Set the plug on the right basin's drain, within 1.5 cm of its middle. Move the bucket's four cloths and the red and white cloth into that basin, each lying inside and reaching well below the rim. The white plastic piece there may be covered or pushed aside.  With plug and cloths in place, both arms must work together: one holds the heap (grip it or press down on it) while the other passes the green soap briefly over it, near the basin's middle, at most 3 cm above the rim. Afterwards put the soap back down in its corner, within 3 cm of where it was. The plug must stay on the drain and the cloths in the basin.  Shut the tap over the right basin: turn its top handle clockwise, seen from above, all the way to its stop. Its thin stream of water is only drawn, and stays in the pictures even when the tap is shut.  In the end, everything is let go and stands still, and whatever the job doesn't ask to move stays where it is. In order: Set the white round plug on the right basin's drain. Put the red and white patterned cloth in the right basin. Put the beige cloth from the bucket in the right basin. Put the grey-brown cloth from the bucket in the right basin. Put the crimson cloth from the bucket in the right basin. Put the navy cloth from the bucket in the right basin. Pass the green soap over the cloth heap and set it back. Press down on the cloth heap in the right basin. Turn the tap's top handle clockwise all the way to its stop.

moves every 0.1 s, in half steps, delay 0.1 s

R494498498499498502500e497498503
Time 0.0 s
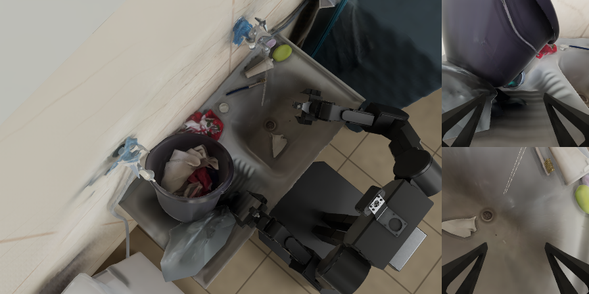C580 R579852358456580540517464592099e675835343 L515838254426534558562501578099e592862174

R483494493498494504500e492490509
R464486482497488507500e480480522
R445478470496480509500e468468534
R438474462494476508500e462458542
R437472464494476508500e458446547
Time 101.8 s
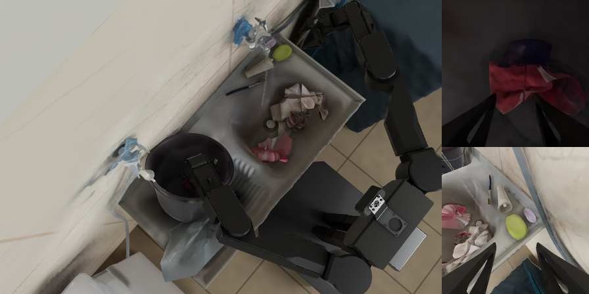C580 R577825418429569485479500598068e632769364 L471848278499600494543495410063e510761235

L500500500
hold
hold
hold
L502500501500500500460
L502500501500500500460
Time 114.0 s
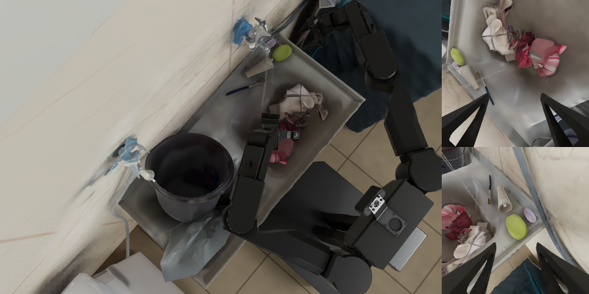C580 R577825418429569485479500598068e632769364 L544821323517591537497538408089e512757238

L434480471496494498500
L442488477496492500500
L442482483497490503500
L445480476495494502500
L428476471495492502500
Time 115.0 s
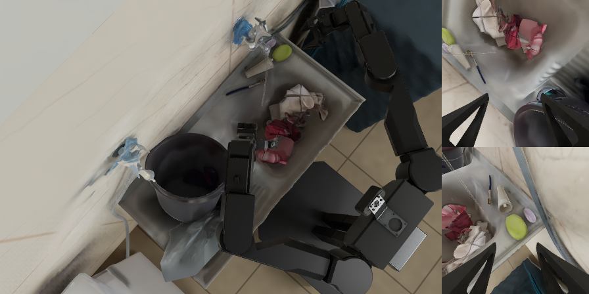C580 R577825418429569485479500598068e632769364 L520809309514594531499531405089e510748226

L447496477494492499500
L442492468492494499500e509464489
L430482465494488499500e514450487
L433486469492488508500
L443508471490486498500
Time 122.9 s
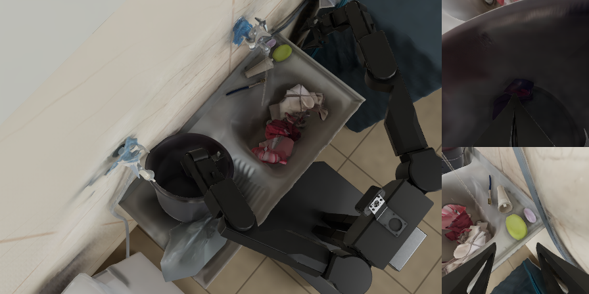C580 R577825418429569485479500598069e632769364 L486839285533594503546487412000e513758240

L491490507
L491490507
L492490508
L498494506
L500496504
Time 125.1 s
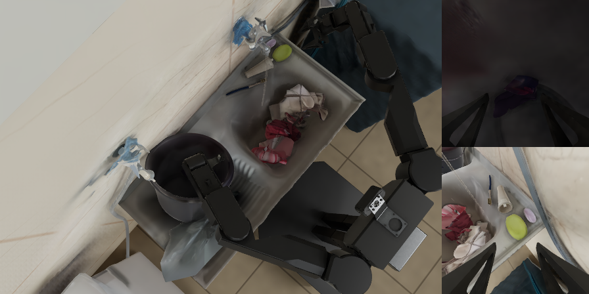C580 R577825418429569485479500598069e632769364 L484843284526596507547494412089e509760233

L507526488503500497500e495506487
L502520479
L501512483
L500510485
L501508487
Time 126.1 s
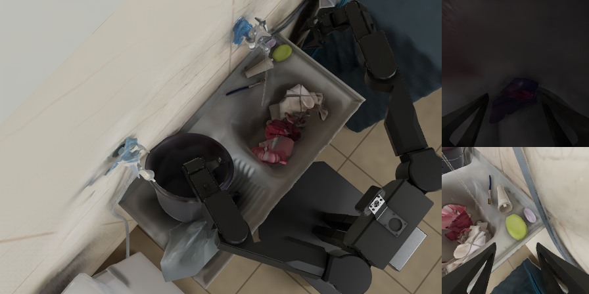C580 R577825418429569485479500598069e632769364 L485845283527596510547495412089e508761230

L501504498
hold
hold
hold
L501506498
L501512498497500501500
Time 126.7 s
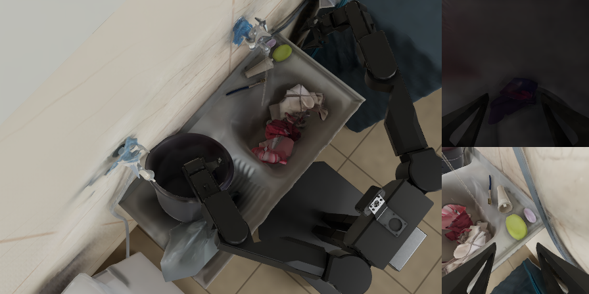C580 R577825418429569485479500598069e632769364 L485846282528596509547495412089e508762230

L503516497
L503516499496498498500
L503514499
L500514500
L499512502497498501500
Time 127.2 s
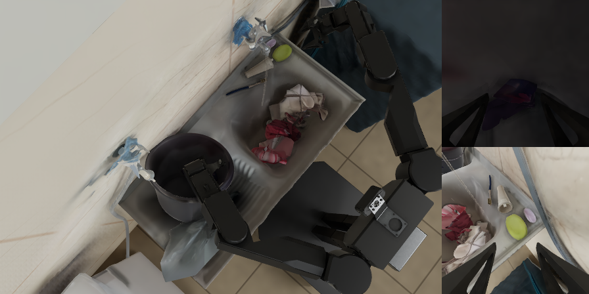C580 R577825418429569485479500598069e632769364 L485850280528596507547492412089e508764230

L498512504
L500514504498498499500
L501518503496498498500
L502524501
L505530498494500499500
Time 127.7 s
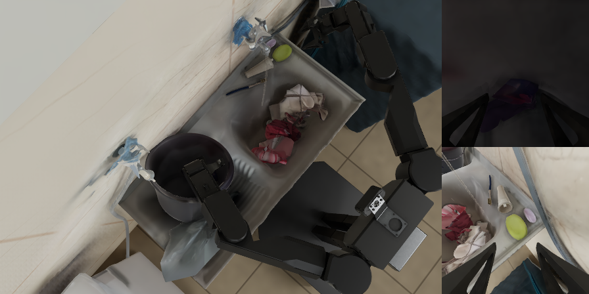C580 R577825418429569485479500598069e632769364 L484851280528596507549492413089e508765231

L508532497494500499500
L510532498494500499500
L514530497494502498500
L516528498495502496500
L516528498495502496500
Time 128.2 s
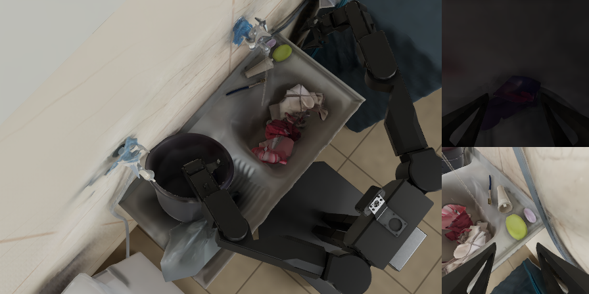C580 R577825418429569485479500598069e632769364 L484852280527596507549492413089e508765232

L514530497494502498500
L514528497494502498500
L517526496495502496500
L517526496495502496500
L515524496
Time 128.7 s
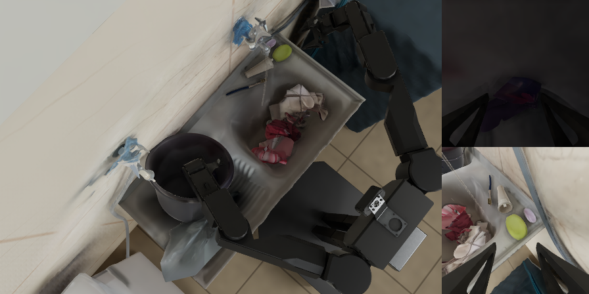C580 R577825418429569485479500598069e632769364 L483852280526597505549492413089e508766233

L500500500500500500500
L500500500
L502498501
L504494502
L504492502
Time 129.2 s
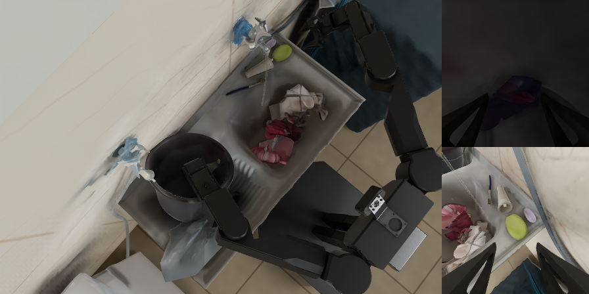C580 R577825418429569485479500598069e632769364 L483853280525597505549491413089e508766233

L503490503
L503488503
L503486503
L501484503
L502484505
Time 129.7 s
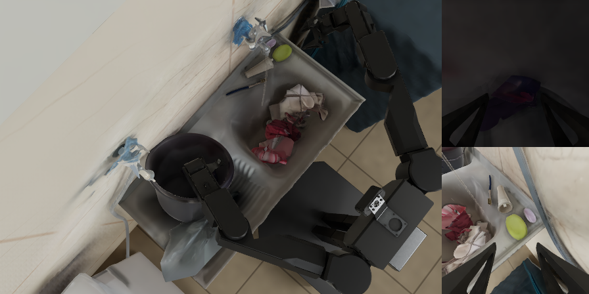C580 R577825418429569485479500598069e632769364 L483853280525597504549491414089e508766233

L500482504
L500480504
L500478504
L499476506
L501476507
L499478506
L499476508e509466515
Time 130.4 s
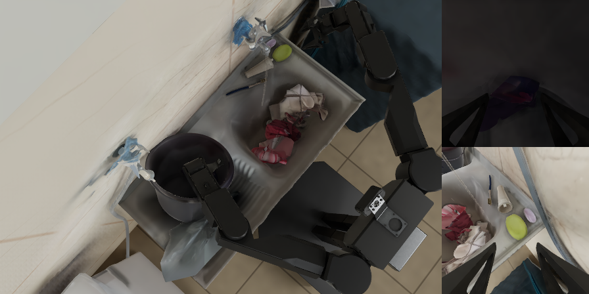C580 R577825418429569485479500598069e632769364 L484852279526597503549490414089e509765233

L499478508e522450536
L483476493497502507500
L491468511
L496472524511500500500
L495480517509498500500
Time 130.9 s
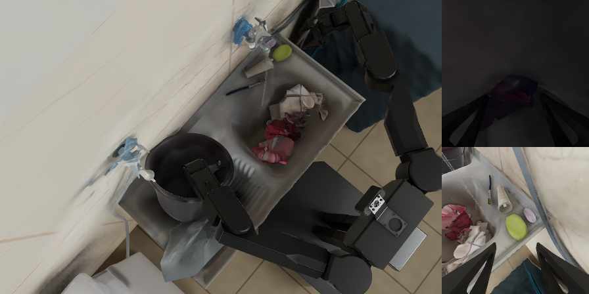C580 R577825418429569485479500598069e632769364 L484852278526596502549488414089e510762236

L497486512507498499500
L498496504
hold
L502498505
L502498505
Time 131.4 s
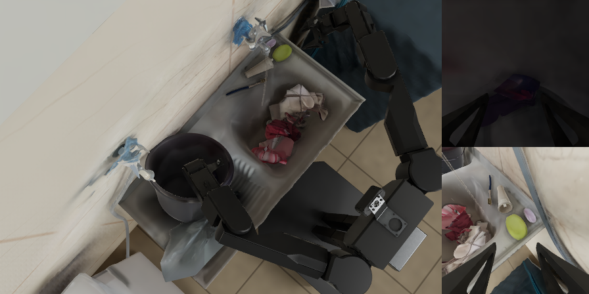C580 R577825418429569485479500598069e632769364 L483851279527596505550491414089e511760236

L502498505
hold
hold
hold
L502506501499500497500
L503510503500500496500
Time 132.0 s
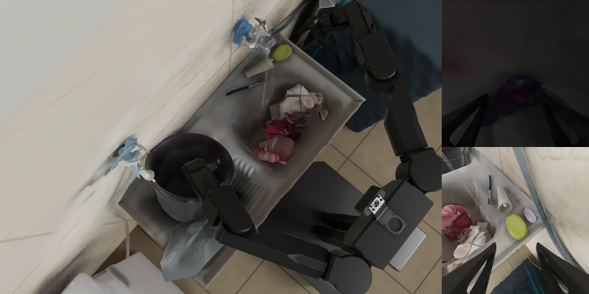C580 R577825418429569485479500598069e632769364 L485850280529596506549491413089e511761237

L499518502500500496500
L494520498500496496500e492536494
L492526492497496497500e490540489
L502518505506494492500
L500500500500500500500
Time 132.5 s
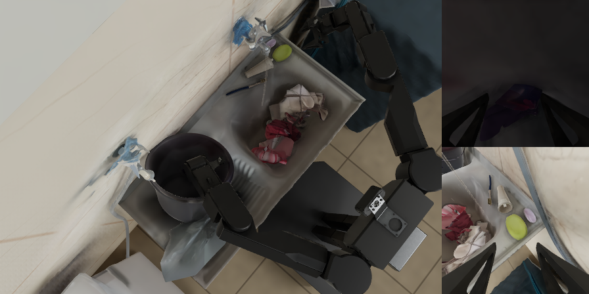C580 R577825418429569485479500598069e632769364 L486853282532595505547489413089e511764238

L500500500
hold
L499504497
L497504497
L497504497
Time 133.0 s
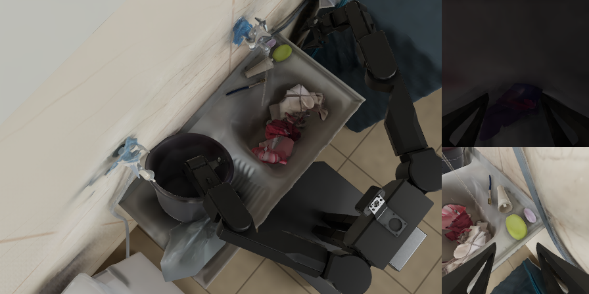C580 R577825418429569485479500598069e632769364 L486852282532594505547489413089e511764238

L497504497
hold
hold
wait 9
L498502495500498500500
L495502491497496501500
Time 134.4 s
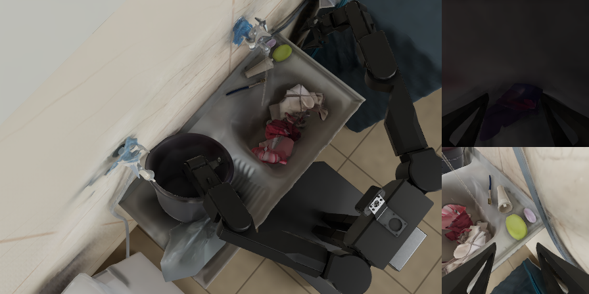C580 R577825418429569485479500598069e632769364 L486853282532595505547489413089e511765238

L493502486497494501500
L492504483497492501500e489514476
L491502485498494499500e489514476
L494508493503496497500
L495510496
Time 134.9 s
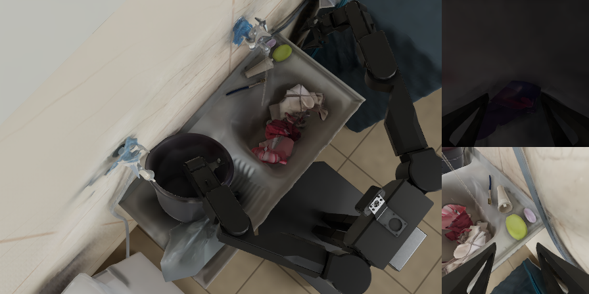C580 R577825418429569485479500598069e632769364 L485854280531595503549487414089e509767236

L497516492
L497522488
L497522486
L500522485497496497500
L501522483497496497500
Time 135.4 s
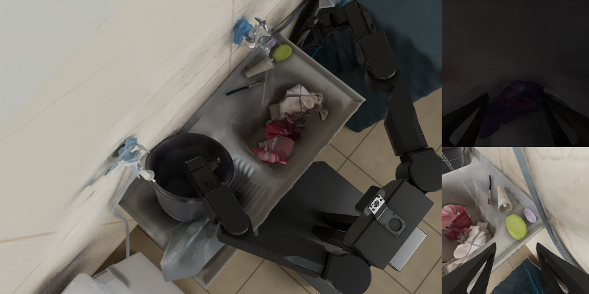C580 R577825418429569485479500598069e632769364 L485854281530595505549489413089e509767236

L500520485
L501520483
L500522485
L500520485
L502520486
L502520486
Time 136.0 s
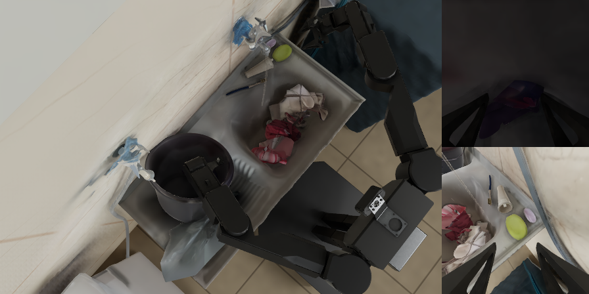C580 R577825418429569485479500598069e632769364 L485853281530595506549489414089e510767236

L502520486e508494517
L502520486e519480541
L502516481491502500500e519484537
L499510482489504504500
L503500497
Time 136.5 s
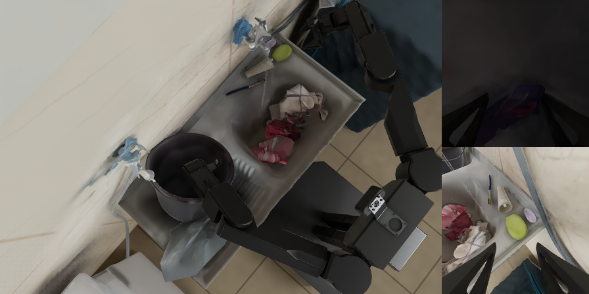C580 R577825418429569485479500598069e632769364 L484856280532595506552488415089e512765240

L506498502
L507498505
L507498505
L506496502
L504496502
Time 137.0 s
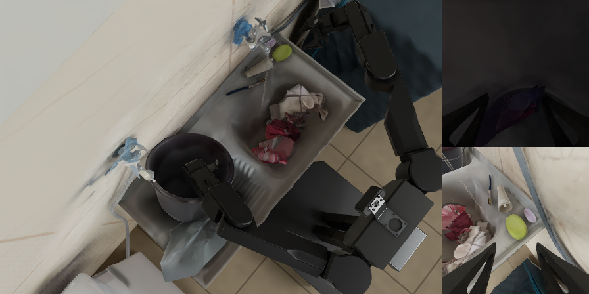C580 R577825418429569485479500598069e632769364 L484857279531595504551487415089e512765241

L505496504
L500496504
L502496505
L500496504
L500496504
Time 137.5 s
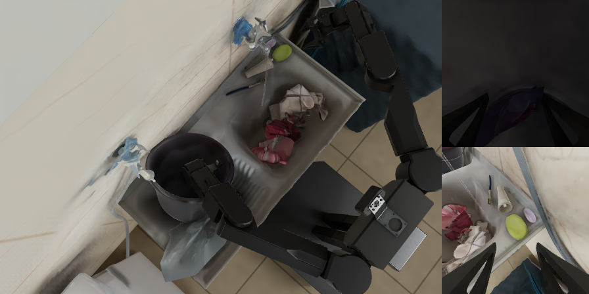C580 R577825418429569485479500598069e632769364 L484857279531595504551487415089e512765241

L500496504
L494502498502500501495
L487506490502500501495
L488506488500500500492
L488506486497498503492e493510486
L486476496498498504492e494494484
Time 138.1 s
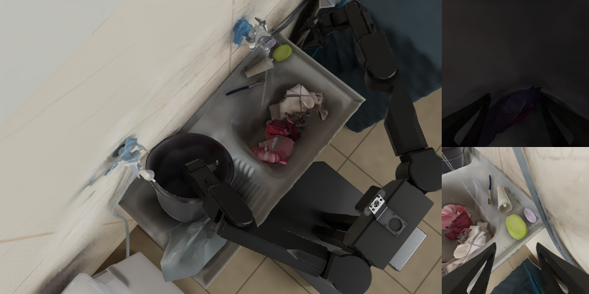C580 R577825418429569485479500598069e632769364 L483857278530595502549486414078e512765241

L491446516505496498492
L481454505501496503492
L476468505502498505492
L480482502502498505492
L483490499502498505492e496498489
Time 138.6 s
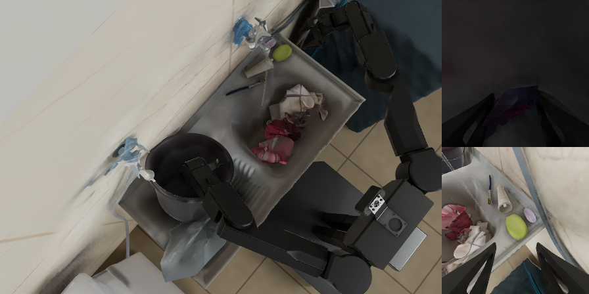C580 R577825418429569485479500598069e632769364 L485852279533594503549485414068e512763240

L486488503503498503492e496498489
L486488503503496503495
L486492498501496503492
L488494497502496501495
L491496496501498503495
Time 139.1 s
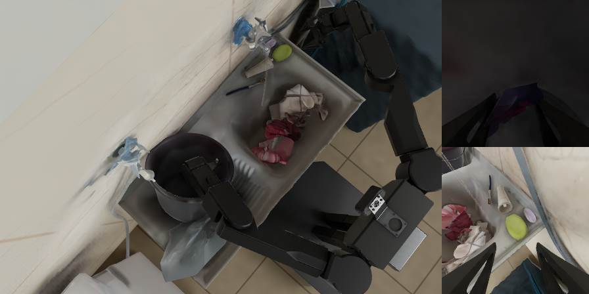C580 R577825418429569485479500598069e632769364 L484851280532595504549486414063e512763240

L493498497499498502506
hold
hold
hold
hold
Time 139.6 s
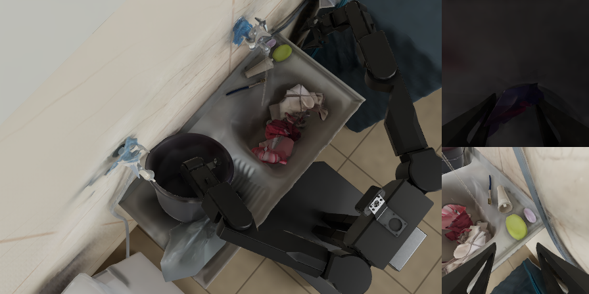C580 R577825418429569485479500598069e632769364 L483851279531595504551487415063e512762239

L499472508
L497444516
L493422525507506505500
L497416532509510510500e500454480
L509434524506510507500e496468474
L527442529512512498500
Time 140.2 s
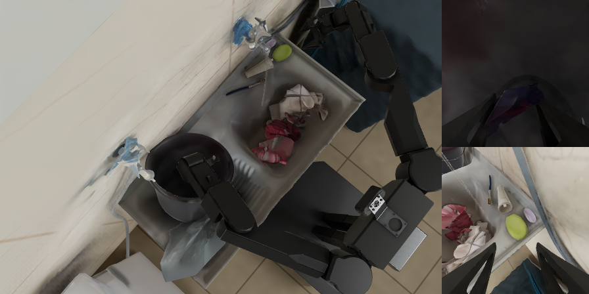C580 R577825418429569485479500598069e632769364 L480836282527596505549491414063e512755238

L520438515508514508500
L514424513510514513500
L516444513512510503500
L519452511507510503500
L521446511508512508500
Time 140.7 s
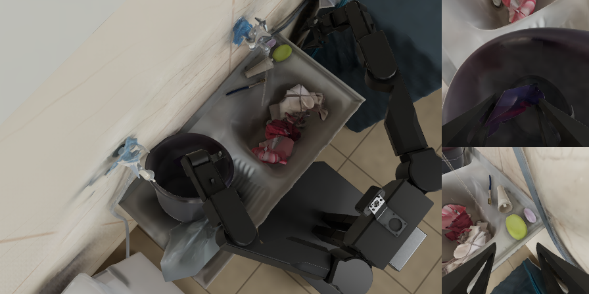C580 R577825418429569485479500598069e632769364 L483822286519598509542501409063e513744230

L523426517512516507500
L513440514509512504500
L514448513506512507500
L519448512507514509500
L523432517510516513500
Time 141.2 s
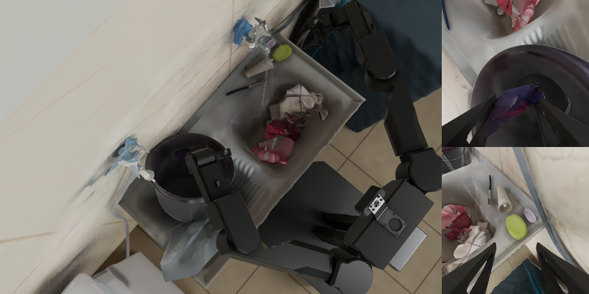C580 R577825418429569485479500598069e632769364 L486809290515598515533509406063e515737226

L512442512509510508500
L520452513508512506500e517462490
L530454517505518509500e521460496
L541440520503522512500
L529458519504514511500
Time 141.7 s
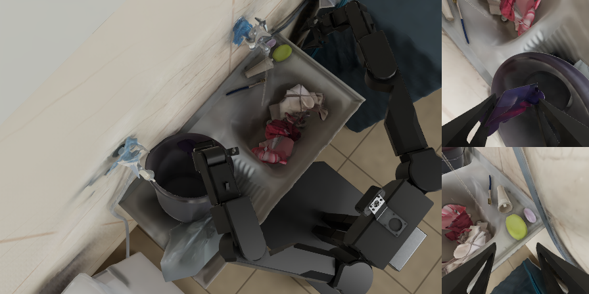C580 R577825418429569485479500598069e632769364 L489795293509597521523518404063e518729224

L550482530502520505500
L568496540500526504500
L584498547498530506500
L586508548496528505500
L580518541497526503500
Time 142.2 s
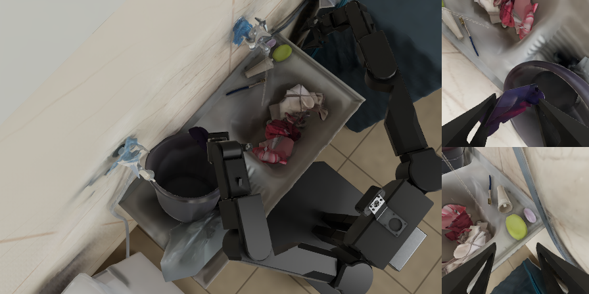C580 R577825418429569485479500598069e632769364 L498791300506597522507521403063e521725225

L581528539496526500500e521492542
L560522524494518499500e519492532
L555528519489516504500
L559530525495518502500
L575536533494522499500
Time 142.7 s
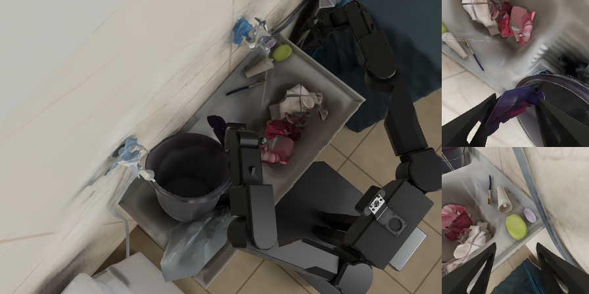C580 R577825418429569485479500598069e632769364 L511794308506598519493520402063e524724232

L567534522493518497500
R496508500 L562536523493516497500
R490518498 L561538526494516498500
R485524494 L577548533493520497500
R488522493 L562536523493516497500
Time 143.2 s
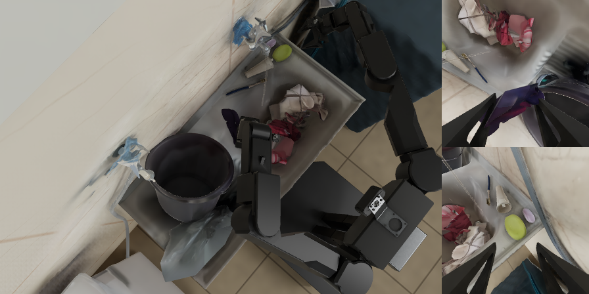C580 R576826418429569486480499598069e632770364 L522801314507599515482516403063e526727240

R484522491 L554542517493512495500
R483522495 L550550521495508496500
R483528493 L563566525492510492500
R488522493 L552546520493510495500
R487520494 L536542518498504495500
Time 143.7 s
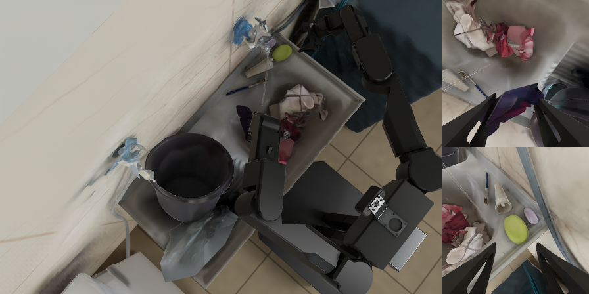C580 R573831417429569486480499598069e629773363 L535814319512599508473511404063e529734250

R486522496 L528552521499498493500
R484530491500500500500 L536570522496498489500
R486520492 L534554512495500491500
R492510492 L520520504
R496504494 L505498504
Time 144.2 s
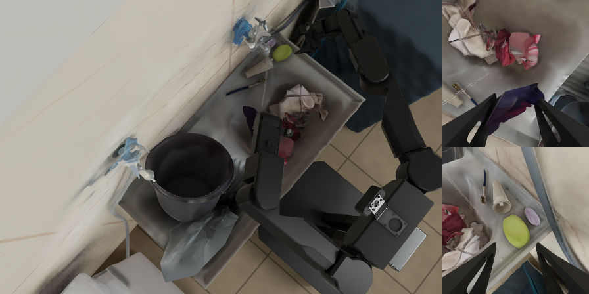C580 R571834417429569487481498598069e628774363 L539824322516598507475511404063e529741256

R496504494 L505494504
R495504496 L505496504
R497504497 L506496502
R498504495 L504498502
R500504496 L506500502
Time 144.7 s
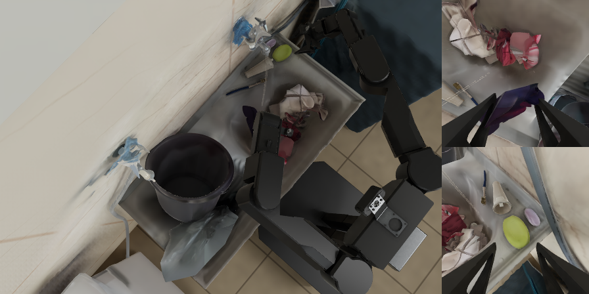C580 R571834416428568487480498598069e628774363 L539824323516598508476512404063e529741256

hold
hold
hold
hold
L503530503498496495500
L506560507497490492500
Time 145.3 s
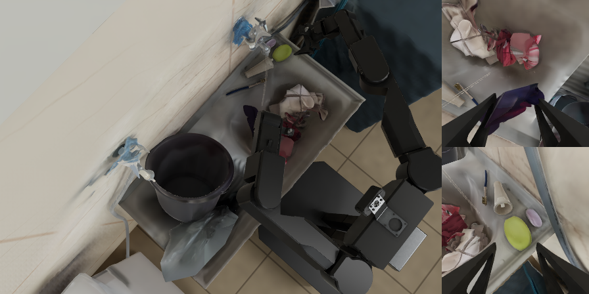C580 R570835416429568486480499598069e628775363 L540824323517598508476512404063e529743257

L507568503495490491500
L513576501494492489500
L508572508496490489500
L504562506497490492500
L506572501495490491500
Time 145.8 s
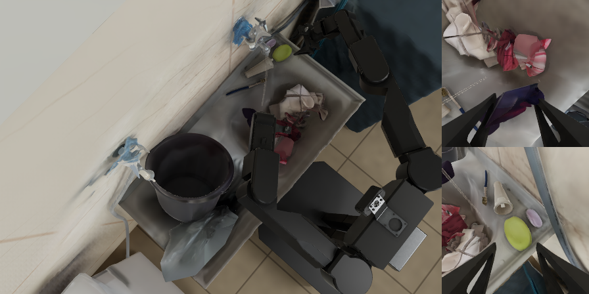C580 R570835416428568486479499598069e628775363 L541838326523597508485512402063e528752260

L507576503496488489500
L507568503495490491500
L506572501493490491500
L505566504495490491500e502564512
L503566503497490492500e500564509
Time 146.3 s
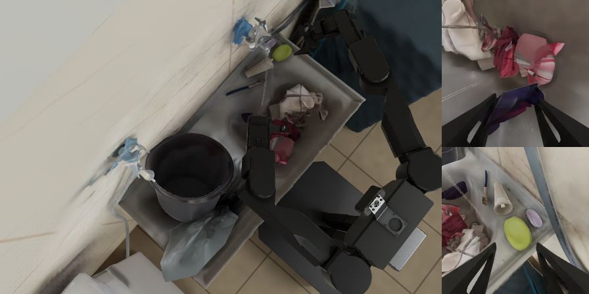C580 R570835416428568486479499598069e628775363 L542854327530595507495509401063e529765264

L510544502500494491500
L506530502498496495500
L504528506499496497500
L501534503498494499500
L501536498
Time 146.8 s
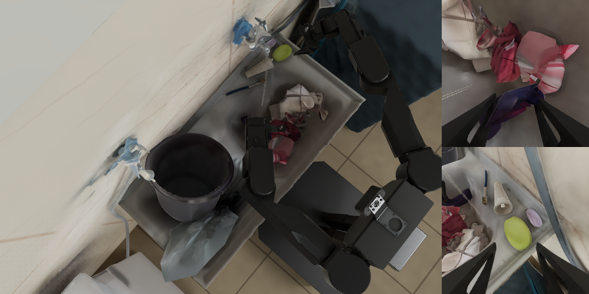C580 R570835416428568486480499598069e628775363 L545862328535593508500508400063e530773266

L496530498499496497500
L496526498
L493528495498496499500
L492530494
L492532492496496500500
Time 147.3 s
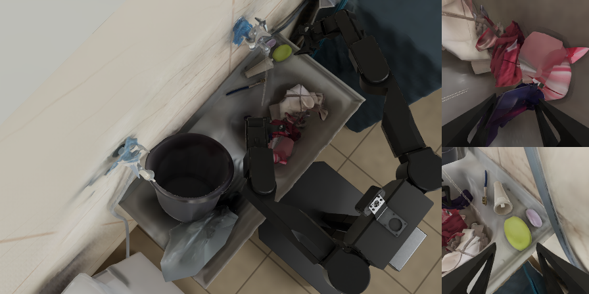C580 R570835416428568486480499598069e628775363 L546865330538592509502509400063e531776267

L491528492495496502500
L487522490e496522494
L484520487e491518492
L491518492
L488516488
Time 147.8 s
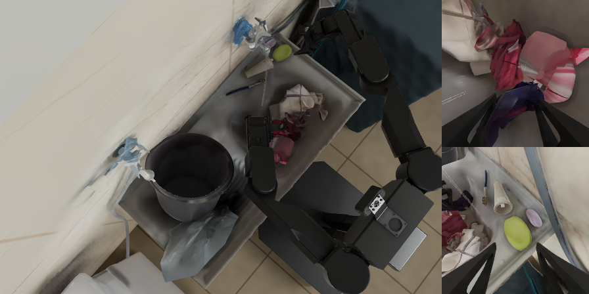C580 R570835416428568486480499598069e628775363 L547867330538592509502508400063e532778268

L486516487
L486514487
L487510490
L487508490
L487506490
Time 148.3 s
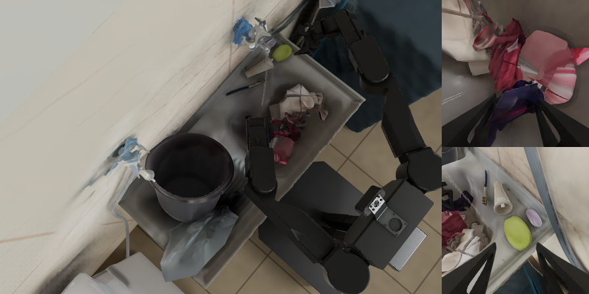C580 R570835416428568486480499598069e628775363 L547868330538592508503508400063e532779268

L487506490
L486506492
L486506492
R496502498501502498500 L490510489
R494504499504502495500 L492516488
R490504498504502495500 L493520486
R486502492503502497500 L494520484
R486502492505502498500e576490522 L496520483
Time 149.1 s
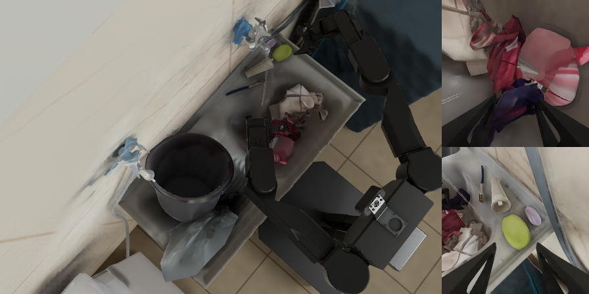C580 R569836417431572490483497598069e630775363 L547870330537592509503508400063e532780268

R499500478501496498500 L497520481
R485504489504500495500 L497520481
R473502477502494496500 L499520482
R482500486 L497514486
R483498493503500499500 L500514485
